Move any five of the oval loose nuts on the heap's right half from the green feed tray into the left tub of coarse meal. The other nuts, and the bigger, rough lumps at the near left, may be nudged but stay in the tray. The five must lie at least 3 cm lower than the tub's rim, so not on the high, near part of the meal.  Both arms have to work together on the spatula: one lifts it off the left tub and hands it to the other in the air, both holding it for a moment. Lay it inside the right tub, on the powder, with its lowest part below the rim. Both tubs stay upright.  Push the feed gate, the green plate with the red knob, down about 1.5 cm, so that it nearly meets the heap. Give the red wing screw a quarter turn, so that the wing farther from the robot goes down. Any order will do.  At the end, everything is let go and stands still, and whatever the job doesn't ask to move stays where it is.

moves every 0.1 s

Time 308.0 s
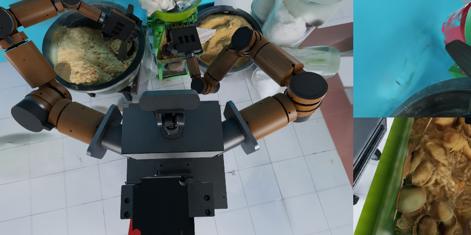C575 R485741414452587515467498406027e569694384 L433740443498543590600503501024e340660380

L502498499
L502499499501501501500
L502499499
L502498499501501500500
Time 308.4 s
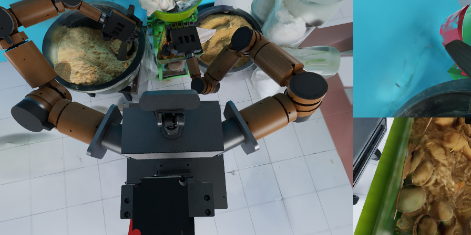C575 R485741414452587515467498406027e569694384 L434740442500542591600504498024e341660380

L502498499502501500500
L502499500
L502499500501501501500
L502498499
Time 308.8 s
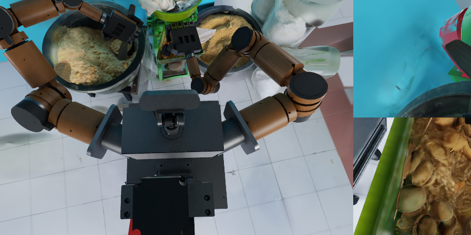C575 R485741414452587515467498406027e569694384 L435739442500540591600505497024e341659380

L502498499501501501500
L501499499
L501499499501501500500
Re502508502 L502498499
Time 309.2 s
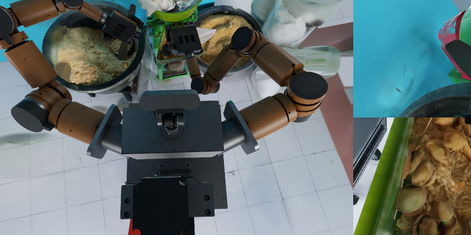C575 R485741414452587515467498406027e569694384 L435739442501539592600506496024e341658379

Re502508502 L502499500501501501500
hold
Le497504501
Le497504501
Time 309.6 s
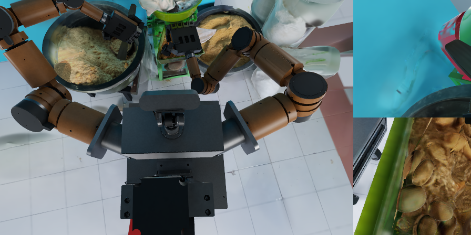C575 R485741414452587515467498406027e569695385 L436738442502538592600507495024e342659380

hold
hold
hold
hold
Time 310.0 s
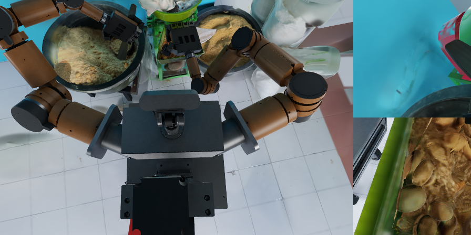C575 R485741414452587515467498406027e569695385 L436738442502538592600507495024e341659380

hold
hold
hold
L494504502496497498500
R500499499500501500500 L489508504493494496500
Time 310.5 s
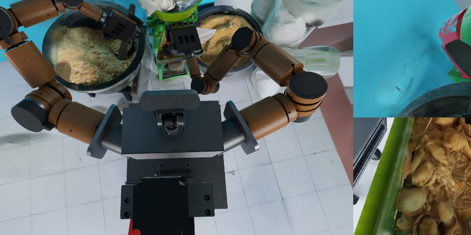C575 R485741414452587515467498406027e569695385 L434739442500542591600504498024e340661380

R500500498500502499500 L482515507490490494500
L475520510486486492500
R499499498499501500500 L473521511485485492500
R500499498 L473522511485485491500
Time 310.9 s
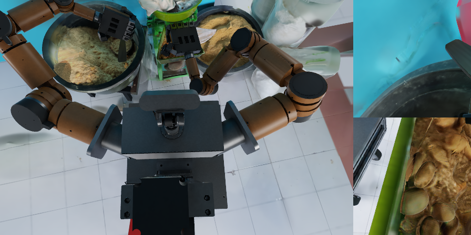C575 R486741414453587515465498406027e568696384 L425746446490558581599495516024e333669380

R500500498499501500500 L473522511485485491500
R499500498 L473522511484485492500
R499499498499501501500 L478509513485486492500
R500499498 L483497515486486493500
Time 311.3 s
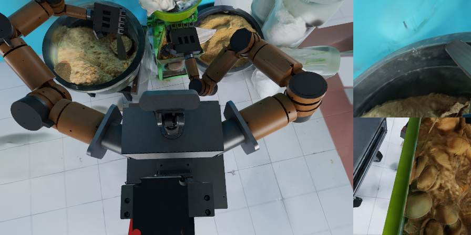C575 R485741413453587515464496407027e568696384 L414754450483577561591488540024e326679380

R500500498 L491479517486486495500
R500500498499500500500 L497464519487487496500
L503471524494487497500
R500500499 L507483526499486499500
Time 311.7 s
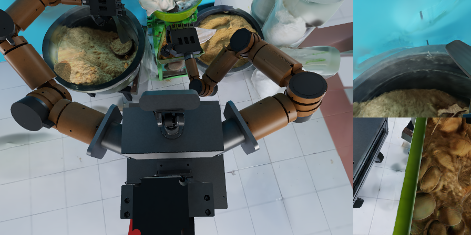C575 R485741412453587514464495407027e567696384 L412743459478588542579491561024e330674380

R500500498499501500500 L507488523499486500500
L508489521500486500500
L508490518501485500500
L507489515500484501500
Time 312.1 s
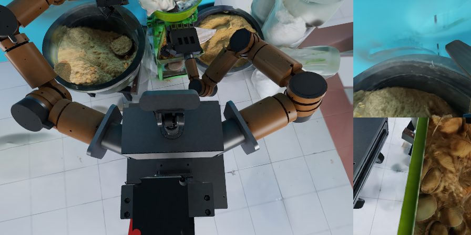C575 R485741412453587513464494407027e567696383 L415738469469588535562490578024e335667380

L506488510500481501500
L505488505501479500500e522466489
L503488495501479501500
L502490487500479501500
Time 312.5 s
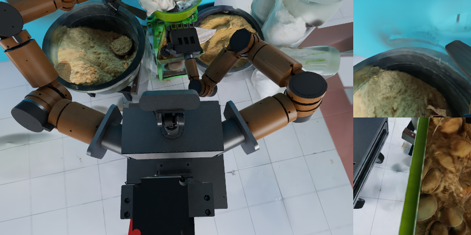C575 R485741412453587513463494407027e567696383 L417733470458588521529491595024e349649375

L502491478500479501500
L503492471501478501500
L503493465501480501500
L504496459500482501500
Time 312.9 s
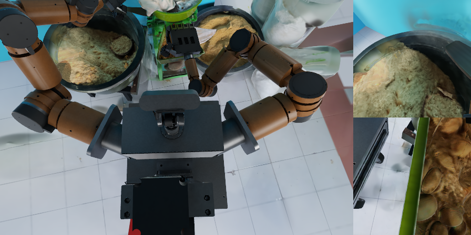C575 R485741412453587513463494407027e567697383 L418730456453588506496491600024e367634364

L504497471500488501500e539482475
L503499482501494501500e524491484
L500500491501497500500
hold
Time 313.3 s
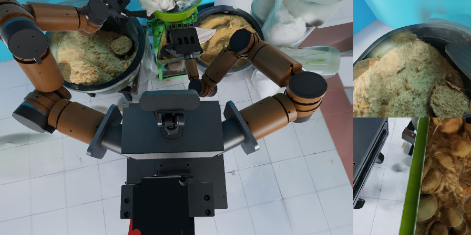C575 R485741412453587513463494407027e567696383 L419730449453588502486491599024e378630358

hold
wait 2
R500500499498500499500
R500500498496500498500
R499500498497500498500
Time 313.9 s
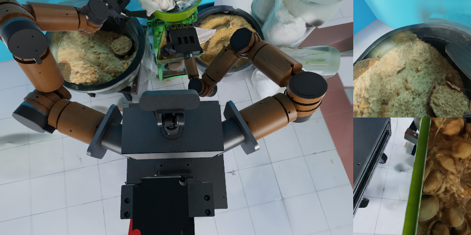C575 R485741411455588510463492407028e567696384 L419730449453588502486491599024e377630358

R499501499497499497500
R500501499497498497500
R501500498498499498500
hold
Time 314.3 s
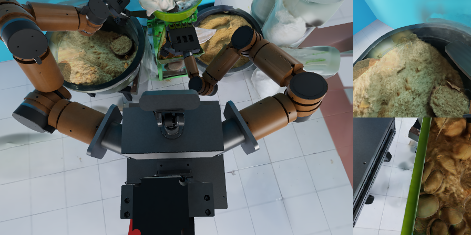C575 R485741410458591506464490407028e568693384 L419730449453588502486491599024e377630358

R499500499499499498500e499491499
R499501499498499497500e499488499
R500500498499499497500
hold
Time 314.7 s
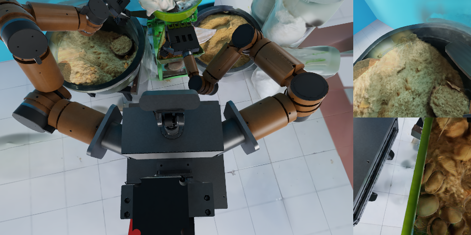C575 R485741410461592504465490407028e568690384 L419730449453588502486491599024e377630358

hold
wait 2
R500499500499500502500
R500498499499501504500
R500499498499502503500
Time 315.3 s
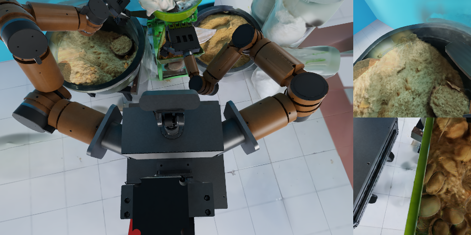C575 R485741409459591504465488407027e568690384 L419730449453588502486491599024e377630358

R499499497
R499498498499501502500
R500498498
R500499498500501501500e497494497
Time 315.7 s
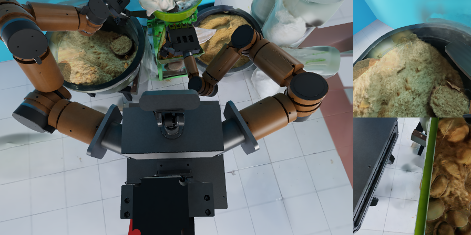C575 R485741408457590504463486408027e567691383 L419730449453588502486491599024e377630358

Re497494497
hold
hold
hold
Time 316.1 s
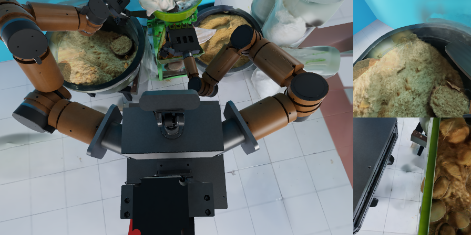C575 R485740408457590504463487408027e567690383 L419730449453588502486491599024e377630358

hold
hold
R500500499498501502500
R501500498497503503500
R501500499499502501500
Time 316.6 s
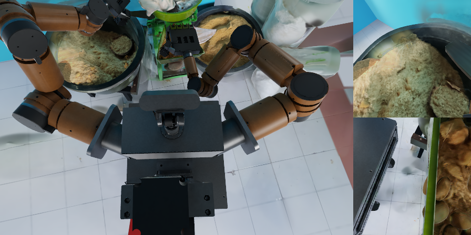C575 R485740408455589503461483409028e566690383 L419730449453588502486491599024e377630358

R500500498499502501500
R500499498498503501500e495493495
Re496490496
R500498499499501501500
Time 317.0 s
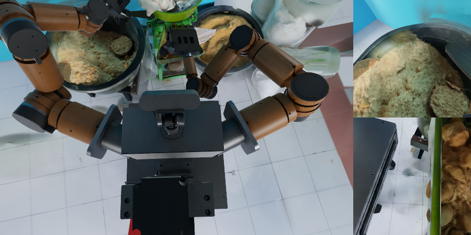C575 R485740407454589502459481411027e565688381 L419730449453588502486491599024e377630358

R501500498498502501500
R501500498
hold
Re497494497
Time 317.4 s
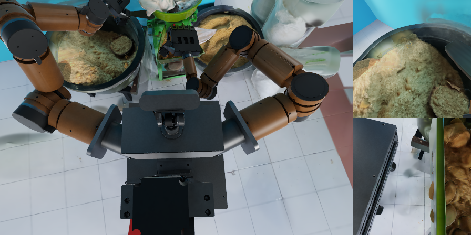C575 R486740407454589502458479412028e565688381 L419730449453588502486491599024e377630358

Re497494497
hold
hold
hold
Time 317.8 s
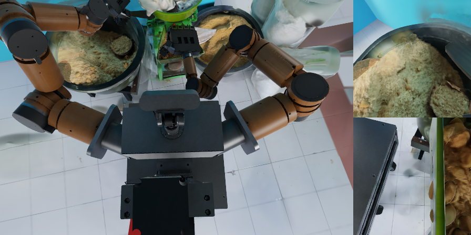C575 R486740407454589502458479412027e564687381 L419730449453588502486491599024e377630358

hold
hold
hold
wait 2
R501500499499501500500
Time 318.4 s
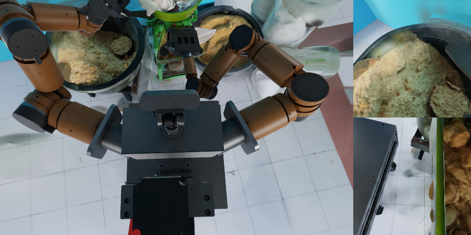C575 R486740407454589502457479412027e564687380 L419730449453588502486491599024e377630358

R501499498499502501500
R500499498
R500500498499501500500
R501499498498501500500e497489496
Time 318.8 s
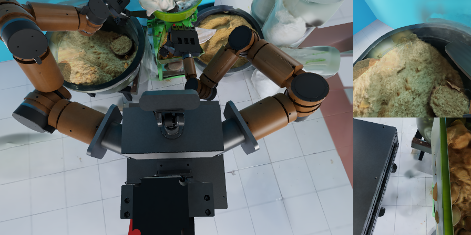C575 R486740406453588501456478413028e564687380 L419730449453588502486491599024e377630358

R501499498e497487496
R501497499500501501500
R501499499499502501500
R500500499
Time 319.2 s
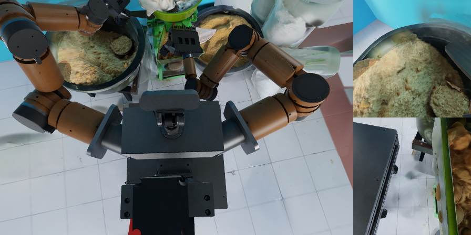C575 R487739405452588501454476414027e563684379 L419730449453588502486491599024e377630358

R500500499e499493498
Re500493498
hold
hold
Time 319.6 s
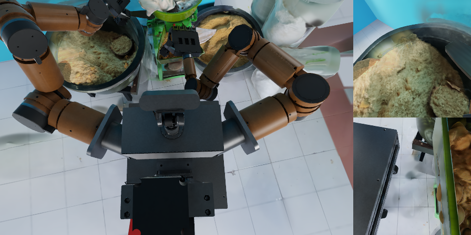C575 R487739405452588501454476414027e562683378 L419730449453588502486491599024e377630358

hold
hold
R501499500499500501500
R502499500
R502500500
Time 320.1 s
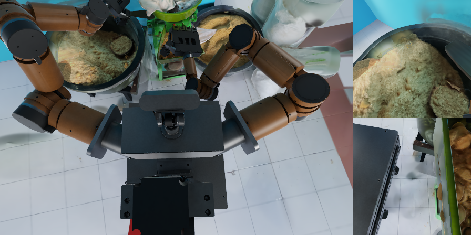C575 R487739405452587499455474415027e563683378 L419730449453588502486491599024e377630358

R502500500500501500500
R503499500e498490496
R502499500e498489496
R502498500500501500500
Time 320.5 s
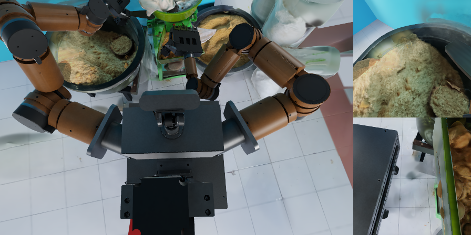C575 R488739405452587500453474415027e563680378 L419730449453588502486491599024e377630358

R502499500
R501500500
R501500500
Re499494498
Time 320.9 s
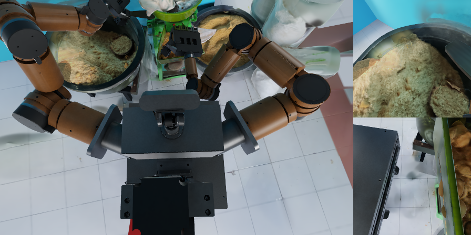C575 R488739405451587500453474416027e563680378 L419730449453588502486491599024e377630358

Re499494498
hold
hold
hold
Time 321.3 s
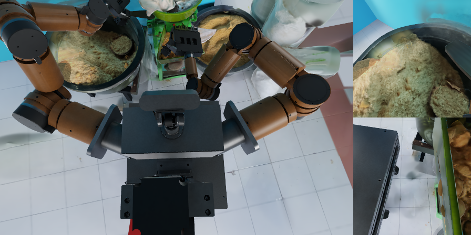C575 R489739405451587500453474416027e563679377 L419730449453588502486491599024e377630358

R500499502
R499497503501500498500
R498498504
R497499504501500500500
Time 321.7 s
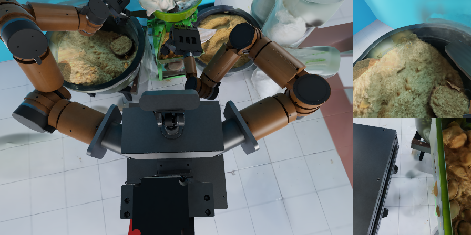C575 R488738406453588501453476415027e562678377 L419730449453588502486491599024e377630358

R498499504502500500500
R499499503
R499500503
R498501503501500500500
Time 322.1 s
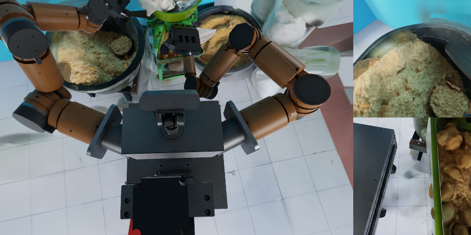C575 R487738408453588503453477415027e562678376 L419730449453588502486491599024e377630358

R498501503502500500500
R499501502
R499500502501500500500
R499500502
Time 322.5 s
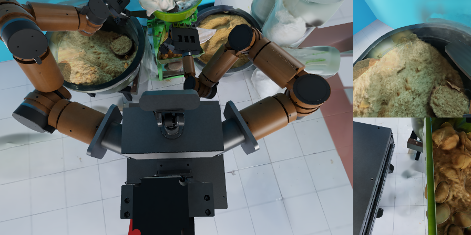C575 R487738409453588504453479415027e561679376 L419730449453588502486491599024e377630358

R500501501501500500500
R499501501
R499502502501500500500
R499502502
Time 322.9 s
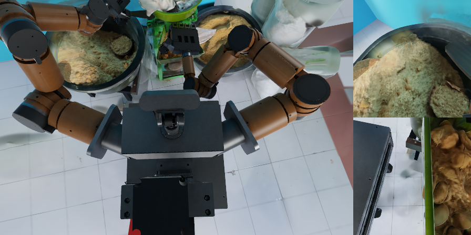C575 R486739409453588506453480414027e561680376 L419730449453588502486491599024e377630358

R499501502502500500500
R500501501
R500502500
R499502501
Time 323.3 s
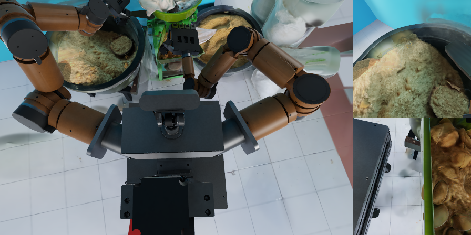C575 R486739410453588507453482414027e560681375 L419730449453588502486491599024e377630358

R499502501
R500502500501500500500
hold
hold
